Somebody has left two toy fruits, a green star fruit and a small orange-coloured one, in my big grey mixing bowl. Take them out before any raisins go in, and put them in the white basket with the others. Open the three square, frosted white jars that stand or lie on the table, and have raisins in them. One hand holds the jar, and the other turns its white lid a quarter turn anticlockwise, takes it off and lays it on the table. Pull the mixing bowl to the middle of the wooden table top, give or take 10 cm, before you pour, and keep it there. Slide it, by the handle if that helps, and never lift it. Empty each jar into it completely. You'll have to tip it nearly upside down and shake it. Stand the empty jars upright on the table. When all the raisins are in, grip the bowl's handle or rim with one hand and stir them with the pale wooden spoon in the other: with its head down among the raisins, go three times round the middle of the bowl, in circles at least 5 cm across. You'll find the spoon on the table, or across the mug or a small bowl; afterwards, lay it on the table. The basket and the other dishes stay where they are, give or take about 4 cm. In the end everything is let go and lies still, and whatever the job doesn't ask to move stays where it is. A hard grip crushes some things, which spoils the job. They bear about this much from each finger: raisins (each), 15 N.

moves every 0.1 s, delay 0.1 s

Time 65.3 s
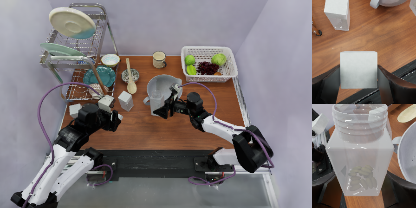C561 R501695354406517531535547581056 L451692337539559570590490458057

R515499489461498494490 L479531494496512504490
R516498489461499495490 L479532494496512503490
R516498488461499495490 L480532493497512502490
R515498489461500496490 L481531492497513501490
R514498490460500496490 L483531492497513501490
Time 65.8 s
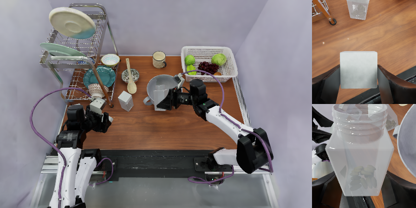C561 R506688356408529525539570560056 L437701337535563570591495459057

R514501490459501496490 L483531493497513500490
R513501490459501497490 L484532492497513499490
R513499490459501498490 L484531492498512499490
R512497490459501499490 L484529492499511498490
R512495492459502499490 L485528493500511498490
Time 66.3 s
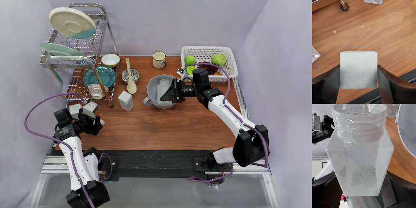C561 R510682359409538518542586530056 L424711337533567566591498458057

R511495492460502500490 L484527493501510497490
R510494492460502501490 L485527493501510497490
R509494492459502502490 L485527493502509497490
R508493493459503503490 L486526494502508497490
R507492495459503503490 L485525495503507498490
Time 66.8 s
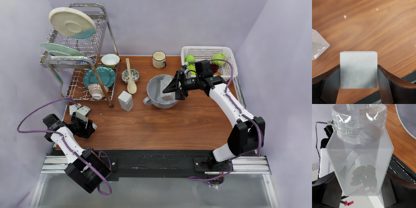C561 R513677363410543511543590496056 L412721335534570563589498455057

R507490496459503504490 L484524496504506498490
R506490498459503505490 L485524498504504500490
R505490499459503506490 L488524498504503500490
R504490500459503507490 L496523500504503499490
R503489501459503507490 L503522499503502498490
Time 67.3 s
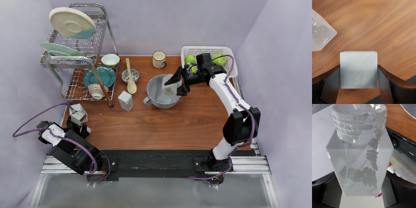C561 R514672368410543503539584463056 L402730333533571561588500453057

R502489504459503508490 L508521499503502497490
R501489505459502509490 L510520499502502496490
R500489508458502510490 L509514499502501495490
R499489510458502510490 L510509499502501495490
R498489512458502510490 L511505498502500495490
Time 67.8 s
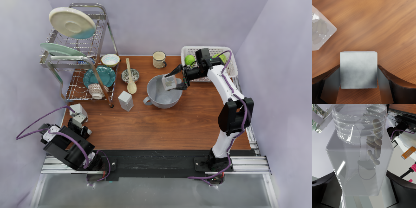C561 R514669374408538494532568435056 L401736333533571562587503451057

R498489514458502511490 L513504497501500494490
R497489516458502511490 L514503497501500493490
R497490518457502512490 L514503497501500493490
R496491520458502512490 L513502497501500493524
R496491521458502512490 L510501499501500495524
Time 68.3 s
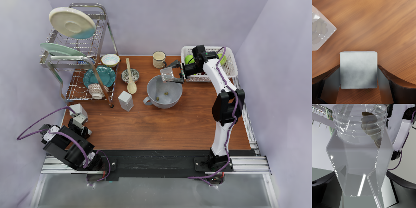C561 R511667383405528487525545414056 L401737333533571562587503451057

R498477514461502509490 L507500500501500496523
R500462506464502506490 L506499499500500497500
R501450498467501504490 L504500499
R503458493470501504490 L503500499
R502493493468501503490
